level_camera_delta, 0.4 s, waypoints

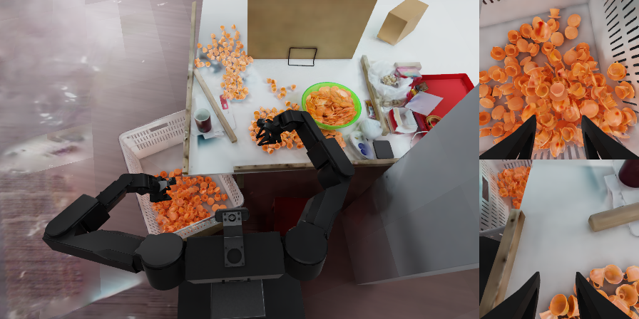R 71 1004 641, -70 70 -13, -16 2 99, 36. L -338 1135 441, 41 91 8, 21 -1 -98, 45. Camera 1371, -1 88 48, 100 2 0

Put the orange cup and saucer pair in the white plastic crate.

R500500500500500500501 L499497500500500500502
